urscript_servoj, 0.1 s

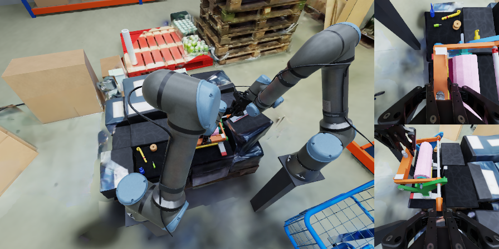R joints -66 -123 -130 -5 118 -65, 457 -205 202, 0 53 -85, 100 2 1, 19. L joints -129 -120 -119 -40 100 -131, 313 33 182, 1 26 -97, 100 0 1, 37. Camera -264 245 1146, 59 -12 -79, -22 -98 -1
servoj([-1.1602, -2.1472, -2.2690, -0.0788, 2.0664, -1.1273]) # right
rq_move(201) # right
servoj([-2.2577, -2.0989, -2.0718, -0.6967, 1.7441, -2.2821]) # left
rq_move(147) # left

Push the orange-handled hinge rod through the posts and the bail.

servoj([-1.1535, -2.1478, -2.2672, -0.0783, 2.0644, -1.1207]) # right
rq_move(254) # right
rq_move(255) # left
